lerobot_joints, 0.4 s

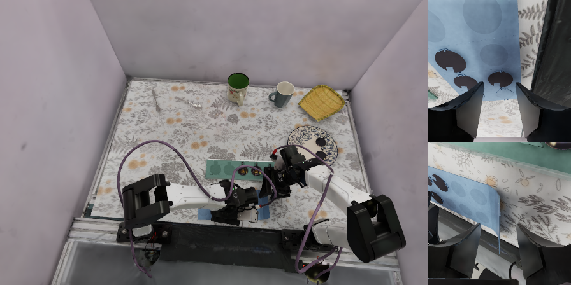R joints 21 78 37 -39 -26 21, 154 -153 42, 0 46 -89, 4 -89 -46, 51. L joints -75 102 63 -48 0 23, 90 34 25, 2 -4 -100, -99 12 -3, 48. Camera -100 44 937, 47 2 -88, 4 -100 0
{"right_j1.pos": 20.7, "right_j2.pos": 78.1, "right_j3.pos": 37.1, "right_j4.pos": -38.6, "right_j5.pos": -26.4, "right_j6.pos": 21.5, "right_grip.pos": 55, "left_j1.pos": -75.1, "left_j2.pos": 102.3, "left_j3.pos": 63.0, "left_j4.pos": -48.0, "left_j5.pos": -0.3, "left_j6.pos": 22.5, "left_grip.pos": 52}

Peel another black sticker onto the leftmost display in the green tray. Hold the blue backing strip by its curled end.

{"right_j1.pos": 20.7, "right_j2.pos": 78.1, "right_j3.pos": 37.1, "right_j4.pos": -38.6, "right_j5.pos": -26.5, "right_j6.pos": 21.5, "right_grip.pos": 37, "left_j1.pos": -75.0, "left_j2.pos": 103.9, "left_j3.pos": 63.6, "left_j4.pos": -48.5, "left_j5.pos": -0.4, "left_j6.pos": 22.6, "left_grip.pos": 53}
